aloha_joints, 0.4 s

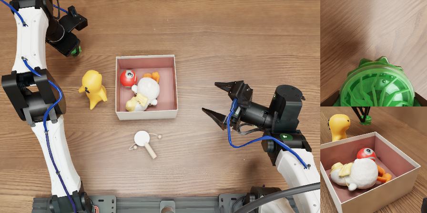R joints -3 63 27 4 -59 -32, 281 -119 195, 48 83 -27, 87 -48 6, 77. L joints 10 145 138 -80 8 47, 497 315 79, 7 -13 -99, -61 -79 6, 50. Camera 29 33 895, 31 -1 -95, -1 -100 1
[0.174, 2.528, 2.416, -1.402, 0.133, 0.822, 0.54, -0.045, 1.100, 0.466, 0.065, -1.031, -0.557, 0.83]

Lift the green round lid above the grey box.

[0.096, 2.323, 2.251, -1.406, 0.186, 0.696, 0.47, -0.045, 1.100, 0.466, 0.065, -1.031, -0.557, 0.83]
